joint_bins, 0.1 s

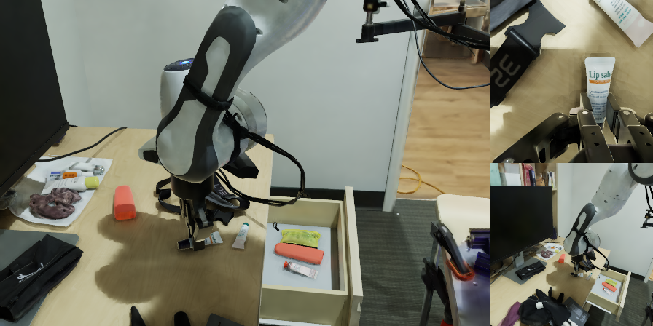R joints -6 44 -8 -114 15 157 -60, 565 -153 13, -1 0 -100, -57 82 1, 19. Camera 315 563 631, 18 -84 -51, -98 -21 0

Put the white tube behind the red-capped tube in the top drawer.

128 127 128 127 128 127 128 0
